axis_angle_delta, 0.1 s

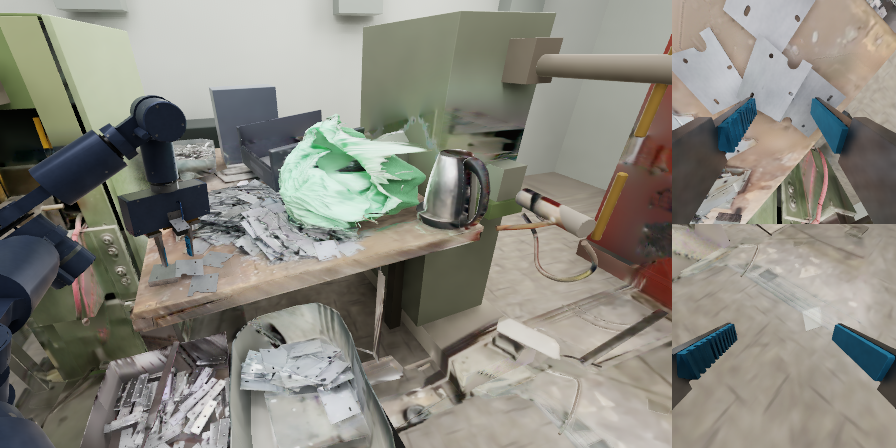R 638 -430 -474, 74 -4 -68, -3 -100 2, 92. L 435 668 43, -7 3 -100, -99 10 8, 52. Base. Head 34 28. Camera 130 37 443, 73 49 -48, 55 -84 -1

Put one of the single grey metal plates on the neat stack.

right position: 0.0 0.0 0.0; gripper: 9.1
left position: 0.2 -0.4 -0.1; rotation: 0.16 0.07 0.99 10.5; gripper: 5.1
base: 0.0 0.0 0.0
head: -0.1 0.0
